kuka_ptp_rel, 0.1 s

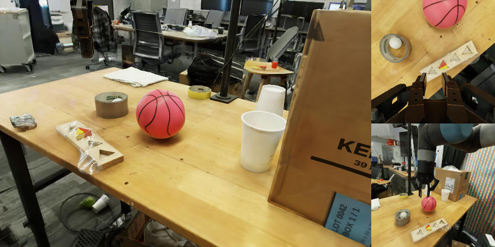R joints -184 -96 104 -99 -90 38, 455 103 208, 0 0 -100, -67 -74 0, 26. Camera 115 -371 312, 76 48 -44, 56 -83 6

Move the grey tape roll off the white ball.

PTP_REL {A1 1.31, A2 2.79, A3 -1.13, A4 -1.65, A5 0.00, A6 1.31}
